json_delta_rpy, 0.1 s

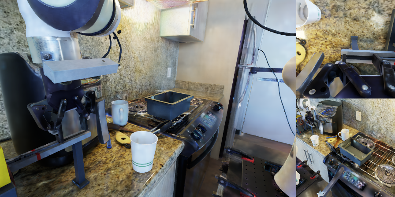R 538 364 138, 0 -8 -100, 0 100 -8, 56. Camera 205 535 319, 53 -81 -25, -83 -55 3

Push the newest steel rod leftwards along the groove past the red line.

{"arm": {"position": {"x": 0.0, "y": 3.9, "z": 0.2}}}
